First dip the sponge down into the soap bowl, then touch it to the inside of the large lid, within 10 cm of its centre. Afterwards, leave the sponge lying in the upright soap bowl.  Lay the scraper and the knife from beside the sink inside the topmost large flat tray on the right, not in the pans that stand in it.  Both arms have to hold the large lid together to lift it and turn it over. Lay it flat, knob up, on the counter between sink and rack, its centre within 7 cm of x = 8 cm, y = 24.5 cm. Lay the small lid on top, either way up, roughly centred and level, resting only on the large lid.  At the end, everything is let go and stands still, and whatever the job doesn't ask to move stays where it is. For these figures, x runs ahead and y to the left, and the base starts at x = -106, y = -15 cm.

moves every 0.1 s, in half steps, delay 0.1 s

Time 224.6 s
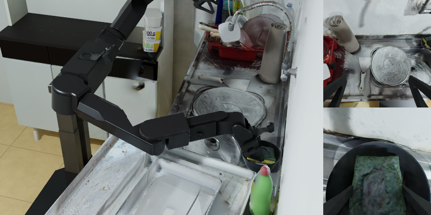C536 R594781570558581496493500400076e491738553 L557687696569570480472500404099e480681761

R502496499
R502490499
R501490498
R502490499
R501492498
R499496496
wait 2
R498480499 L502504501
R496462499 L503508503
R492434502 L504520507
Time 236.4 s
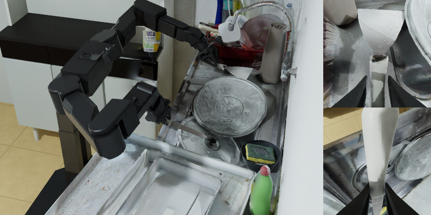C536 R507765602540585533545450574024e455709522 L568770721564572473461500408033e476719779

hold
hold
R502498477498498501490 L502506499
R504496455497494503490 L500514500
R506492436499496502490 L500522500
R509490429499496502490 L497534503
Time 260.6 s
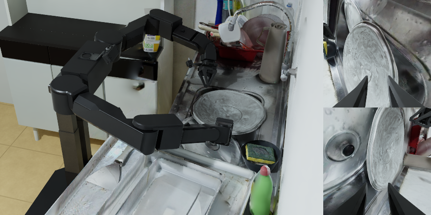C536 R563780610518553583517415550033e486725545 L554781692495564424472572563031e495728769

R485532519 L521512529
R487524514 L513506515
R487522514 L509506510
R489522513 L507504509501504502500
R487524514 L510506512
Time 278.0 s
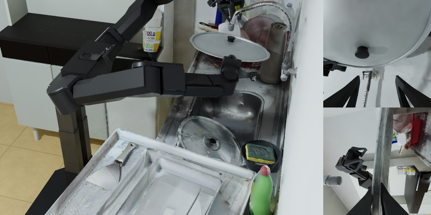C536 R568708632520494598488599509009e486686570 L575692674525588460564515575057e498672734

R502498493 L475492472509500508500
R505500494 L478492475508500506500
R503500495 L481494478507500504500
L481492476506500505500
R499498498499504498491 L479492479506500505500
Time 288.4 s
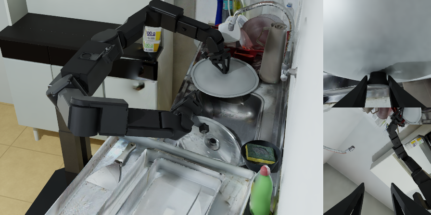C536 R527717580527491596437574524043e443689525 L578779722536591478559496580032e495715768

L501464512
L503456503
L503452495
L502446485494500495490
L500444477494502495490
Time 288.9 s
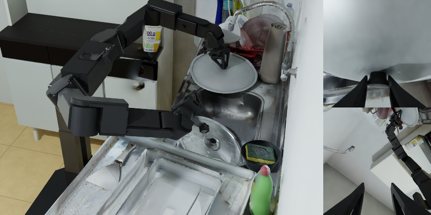C536 R527717580526491596437574524043e443689525 L578774725534592481557495582032e493714769

L496442472496502495490
L494444466
L492444457495506497490
L492446450497506497490
L490452436496506495490
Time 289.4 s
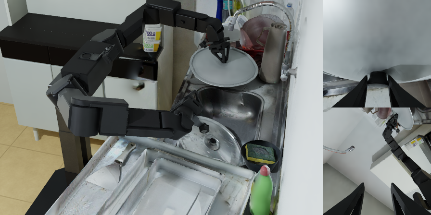C536 R527717580526491596437574524043e443689525 L577764722535592481555496584032e492712769

L487456420494508495490
L482474403493512496490
L482488401492510494490
L481496420493510496490
L479504429493512498490e516510491
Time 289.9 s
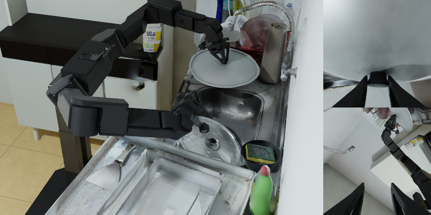C536 R527717580526491596437574524043e443689525 L574760707538590477555499583032e494710767

L484506438493508498490e516512491
L485506440495508497490
L486498444497508497490
L487494450496508495490
L489496462497508497490
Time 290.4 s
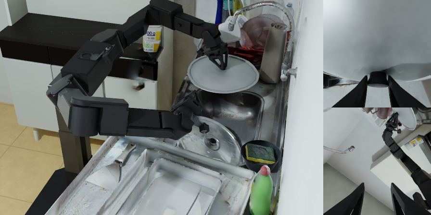C536 R527717580526491596437574524043e443689525 L573762700539588474555500584032e496712765

L488500466498508501490
L492498465498506499490
L490498459496506499490
L488498458496508499490
L488496460498508499490
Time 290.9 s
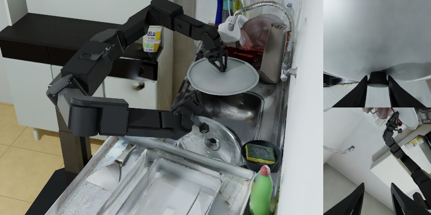C536 R527717580526491596437574524043e443689525 L572763697540587472555501583032e497712765

L490496465498508499490
L491494469498508499490
L491494476498506501490
L491494478
L491494478498506499490
L493494477498506499490
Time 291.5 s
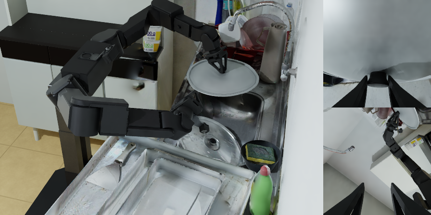C536 R527717580526491596437574524043e443689525 L571763695540587471556502583032e498712764

L494496481
L497500490
hold
hold
hold
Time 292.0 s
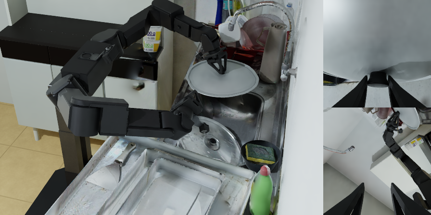C536 R527717580526491596437574524043e443689525 L571762692539587470558502581032e499712763

hold
L505486496
L511474495
L526446488499500496490
L540420488498500494490
L551404489497498490490
L552406493496496493490
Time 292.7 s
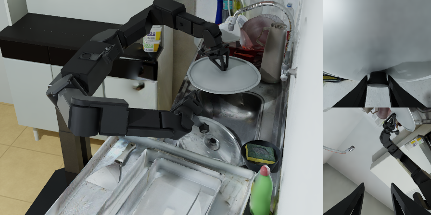C536 R527717580526491596437574524043e443689525 L573754689538587468561502579032e501709761

L541428497496496495490
L536444502498494494490
L521470506
L514482506
L510486507
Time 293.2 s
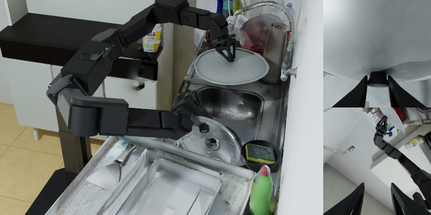C536 R527717580526491596437574524043e443689525 L578743687540586468560502580032e503705757

L510486505
L510486507
L507488504
L505494503
hold
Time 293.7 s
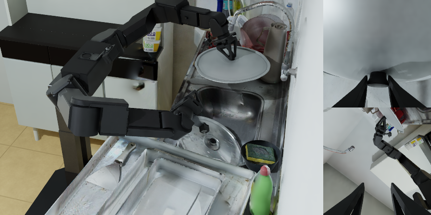C536 R527717580526491596437574524043e443689525 L579741687541585468559502581032e503705757

hold
hold
L497512511
L497526524
L492548544501502504490
L487570564502500506490
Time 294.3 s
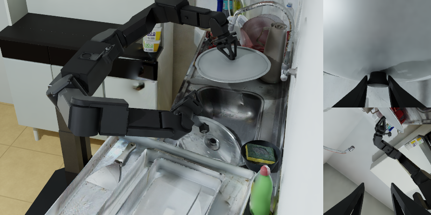C536 R527717580526491596437574524043e443689525 L579742688541584466562502578032e502706758

L489570564502496506490
L486568560502496508490
L484568553502500506490
L485562550
L485570554504498507490
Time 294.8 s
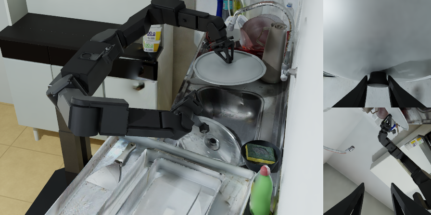C536 R527717580526491596437574524043e443689525 L578753699539585465561504579032e497710764

L483572555504502507490
L487564548502500506490
L492570550501494504490
L496576543503494503490
L492572536504496505490
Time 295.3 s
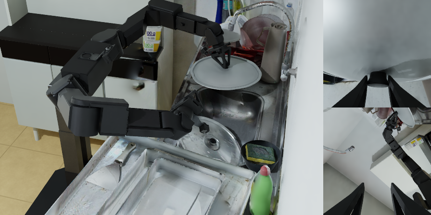C536 R527717580526491596437574524043e443689525 L576765707538586465562505578032e494714768

L492564529504498505490
L493554525
L495550524
L492546523
L492542521
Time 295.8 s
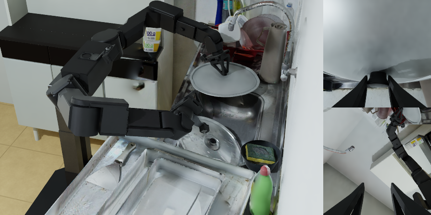C536 R527717580526491596437574524043e443689525 L576776709536586465563505578032e495717768

L493532521
L493530521e494518508
L495532518e494518508
L492532517
L495526518
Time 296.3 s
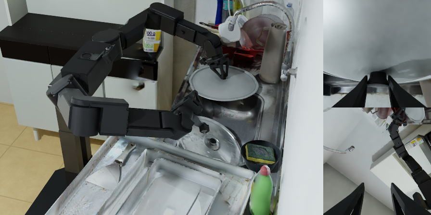C536 R527717580526491596437574524043e443689525 L576780709535587465563506578032e496719768

L497522518
L495520520
L495516518
L494516516
L494516516
L494516516
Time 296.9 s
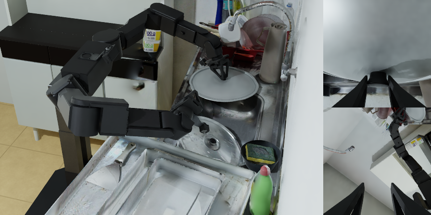C536 R527717580526491596437574524043e443689525 L576782709536587465562505578032e496719768

L494512514
L496506509
L497504503
L498504501
L498504501
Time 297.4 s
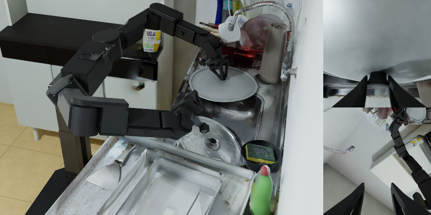C536 R527717580526491596437574524043e443689525 L575783711536587466561505579032e495720768

hold
hold
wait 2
L500500506
L500500513
L503500516
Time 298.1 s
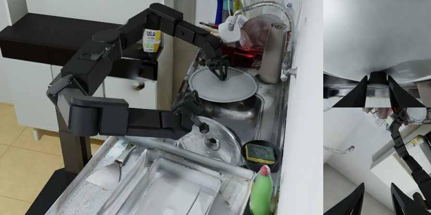C536 R527717580526491596437574524043e443689525 L575783712535587466562505578032e495720768

L504504515
L505508511
L502508508
L502506508
L502506508
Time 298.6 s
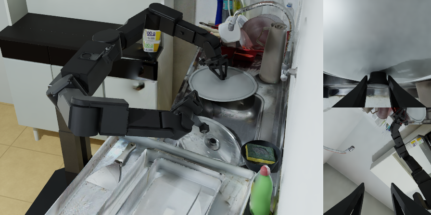C536 R527717580526491596437574524043e443689525 L575783713536587466562505578032e494720769

L502506508
L502506508
L502506508
L502504506
L501504504
L501504504
L499504502
hold
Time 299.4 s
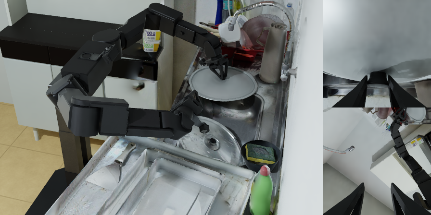C536 R527717580526491596437574524043e443689525 L576783714536587466562505579032e494720769

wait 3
L500500500
L500498500
hold
L500498500500500500519
L500498500500500500519
L500498500500500500517
L499496496
L499496496
L499496496
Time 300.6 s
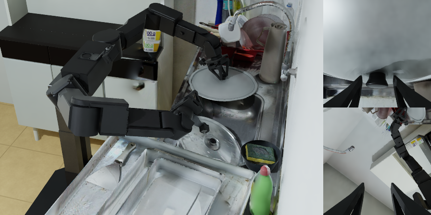C536 R527717580526491596437574524043e443689525 L576784714536587467561505579049e494720769

L499496496
L498478499
L494460500
L491432490499502498500
L484414473498504501500
L482426439499510504500
L481448420500512508500
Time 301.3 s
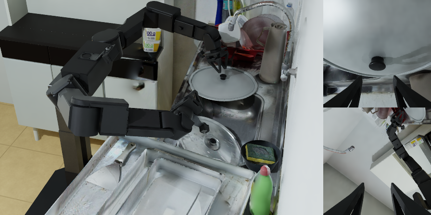C536 R527717580526491596437574524043e443689525 L573773716533589470560505580049e492718770

L478466404503514512500
L480464393505518509500
L478466396503516510500
L480470402503514510500
L486478429501514504500
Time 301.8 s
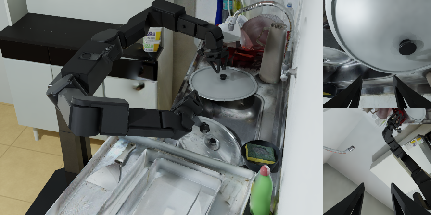C536 R527717581526491596437574524043e443689525 L569767700522594472562509578049e499714764

L488486429501512504500
L486494423503510510500
L481496399503516512500
L489496424502512506500
L489500434502508506500
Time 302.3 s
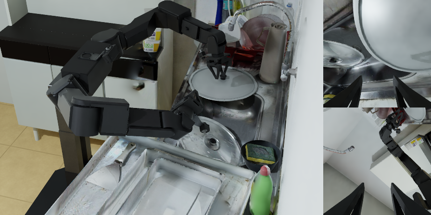C536 R527717581526491596437574524043e443689525 L567765684513596474567511573049e507711755

L488504431503508510500
L486504408505512511500
L490504430504508507500
L491508438503508510500
L491512434503506512500e531478435
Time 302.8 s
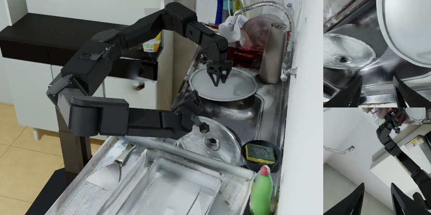C536 R527717580526491596437574524043e443689525 L564765670506597476570513570049e515709743

L491514413505508511500e538472416
L492506438506508507500
L496498443502506506500
L497500438505504509500
L491504413505506511500e528480409
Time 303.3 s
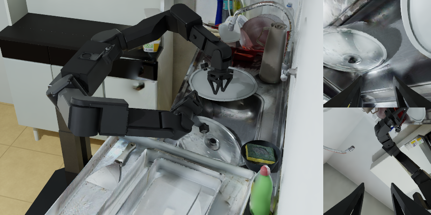C536 R527717580526491596437574524043e443689525 L563767657497598479571517568049e521706731

L488506431502508508500e518478426
L495508445506506505500
L499502440504502507500
L493508419505506509500
L480532418505508509500
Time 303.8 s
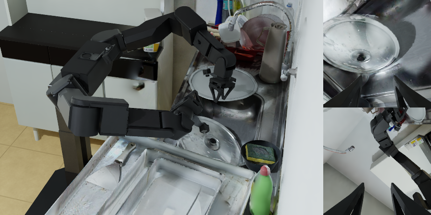C536 R527717581526491596437574524043e443689525 L561768642489598483573520566049e525703715

L483552432502504508500e513508421
L485550448502502508500e508506435
L489544462507504502500
L488538460
L485538463501504504500
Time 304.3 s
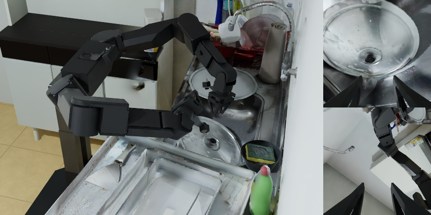C536 R527717581526491596437574524043e443689525 L558778629484598485573522564049e528705700

L486534465502504506500
L489526470
L493516477e500500471
L492514479e499498473
L495512483
